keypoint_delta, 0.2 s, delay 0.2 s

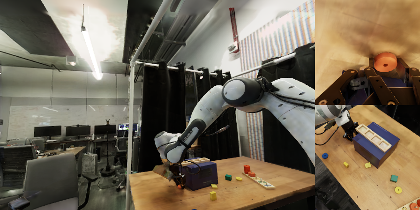R 120 381 822, 32 92 23, -58 0 82, 35. Camera 395, 1 -14 99, 100 4 0

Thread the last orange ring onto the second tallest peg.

R500467475478500529518500471
